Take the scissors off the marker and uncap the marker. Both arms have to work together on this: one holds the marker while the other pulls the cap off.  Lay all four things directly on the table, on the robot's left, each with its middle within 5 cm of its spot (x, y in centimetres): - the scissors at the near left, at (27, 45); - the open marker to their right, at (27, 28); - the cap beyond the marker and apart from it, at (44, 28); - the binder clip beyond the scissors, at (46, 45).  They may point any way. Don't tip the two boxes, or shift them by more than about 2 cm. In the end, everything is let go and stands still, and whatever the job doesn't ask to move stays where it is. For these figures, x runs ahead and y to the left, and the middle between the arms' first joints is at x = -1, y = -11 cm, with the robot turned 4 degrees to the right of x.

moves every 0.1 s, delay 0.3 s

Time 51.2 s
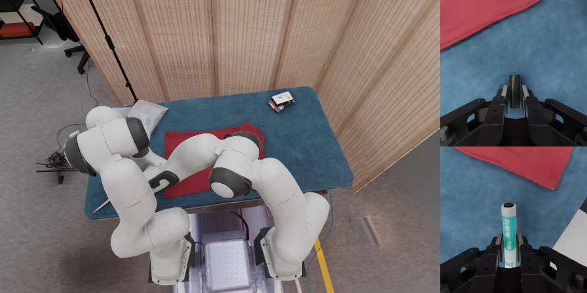C559 R405780353482598490547499412017e510656328 L396787392528595488463499407016e422639335

R498507500
R498508500
R498505500
R498504500
R498506500
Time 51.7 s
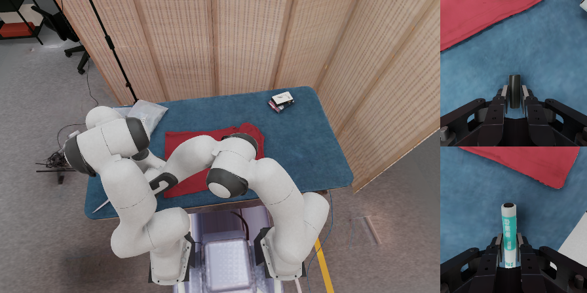C559 R405785352482598490547499412017e508659329 L396787392528595489463500407016e422639335

R499508501
R498506501
R499501501
hold
hold
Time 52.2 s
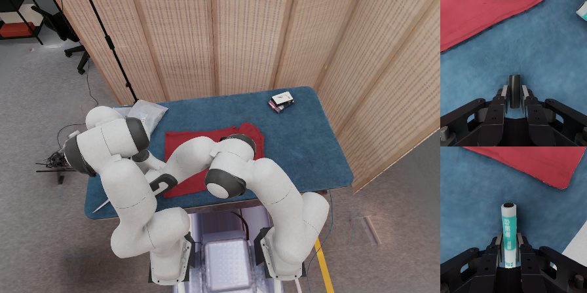C559 R404788352482598490547499412017e507661329 L396787392528595489463500407016e422638335

hold
hold
R500500500500500500528 L499500500500501500528
R500499500500500500528 L499500500500501500528
R500499500500500500528 L499499500499500500527
R500499500500500500521 L500499500499500500519
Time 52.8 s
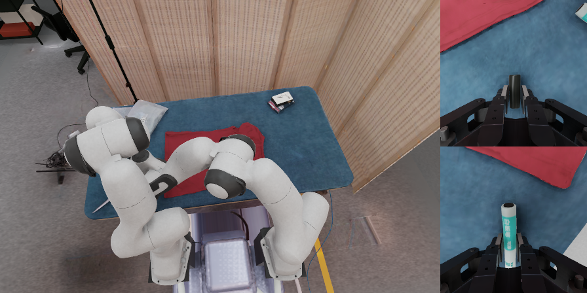C559 R404788352482598490547500412017e507661329 L396787392528595489463500407016e422638335

R500491500500500500512 L500491500499500500510
R500483500 L500484500
R503469500 L498471500500500501500
R505463500 L497465499501500502500
R513462504499500500540 L492462500502500505540
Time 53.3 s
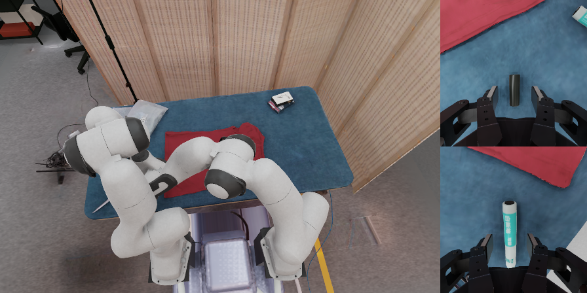C559 R404786352482598490547500412045e508659329 L396785392528595488462500407044e423637333

R520464507499500500540 L488463500503500508540
R526470510500500500538 L481466501504500512537
R526474509500500500530 L478467502506500514528
R518484504499499501522 L481475502505500512520
R510492502499499501513 L487484500503500508511
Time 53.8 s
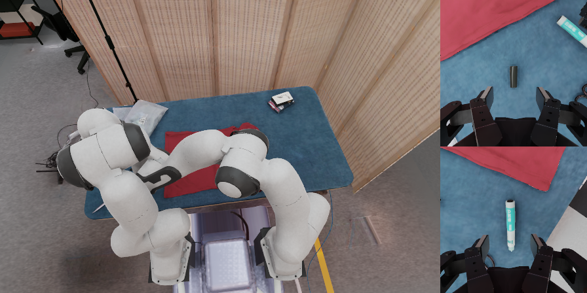C559 R409767355482598491546500411059e516649326 L391767393519598492462500407060e427630321

R505497501500500500505 L491491501502500506500
R503497501 L492492501502500505500
R503496501 L494492500502500504500
R503498501 L495493500501500503500
L496495500501500503500
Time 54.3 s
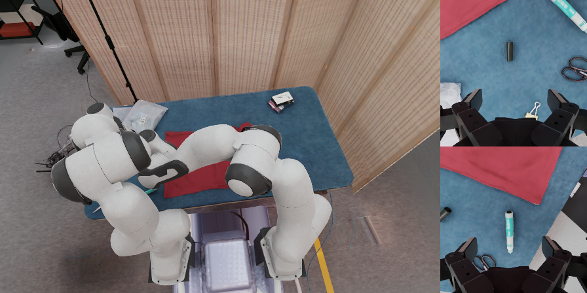C559 R416761358482598490547500412085e522642325 L383756394503600499462500407085e430626312

L496495501501500503500
L496494500501500503500
L496495500501500503500
L498498500
hold
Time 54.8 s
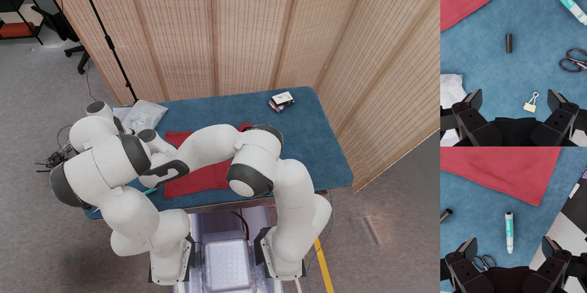C559 R417760358482598491546500411085e523642324 L380753395497600501462500408085e431625309

hold
hold
hold
hold
hold
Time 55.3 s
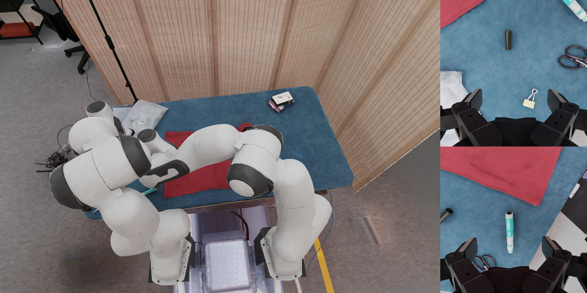C559 R417760358482598491547500412085e523642324 L380752395495600502462500408085e431624308

hold
hold
hold
hold
hold
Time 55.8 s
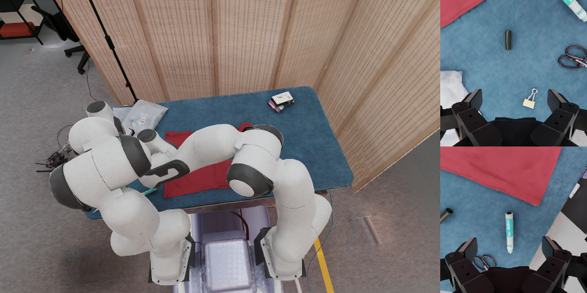C559 R417760358482598491547500412085e523642324 L380752395495600502462500408085e431624308

hold
hold
hold
hold
hold
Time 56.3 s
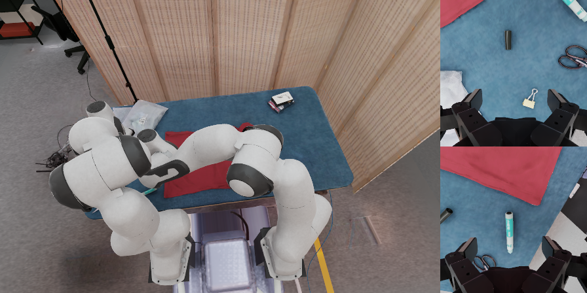C559 R417760358482598491547500412085e523642324 L380752395495600502462500408085e431624308

done
